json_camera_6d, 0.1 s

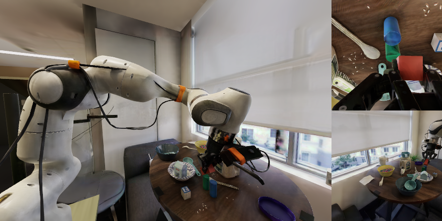R 182 254 455, -12 91 39, -94 3 -35, 30. Camera 403, -2 -100 -7
{"arm": {"position": [0.182, 0.254, 0.455], "rotation": [0.331, 0.408, -0.851, -0.936, 0.028, -0.351], "gripper": 0.030}}

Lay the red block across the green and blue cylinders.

{"arm": {"position": [0.195, 0.245, 0.463], "rotation": [0.333, 0.623, -0.708, -0.919, 0.046, -0.392], "gripper": 0.000}}
